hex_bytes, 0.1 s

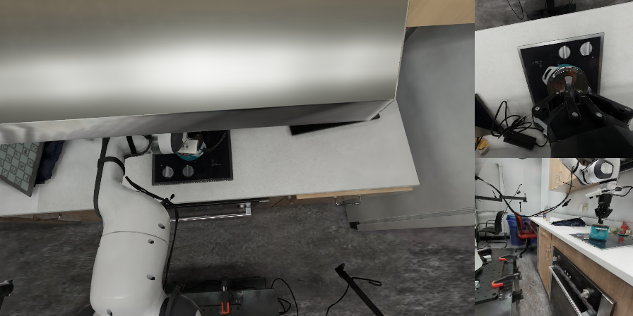R -175 836 307, 0 100 0, -100 0 7, 11. Camera 953, 0 96 27, 100 0 0

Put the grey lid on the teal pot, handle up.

8037FD81E800800800FFC
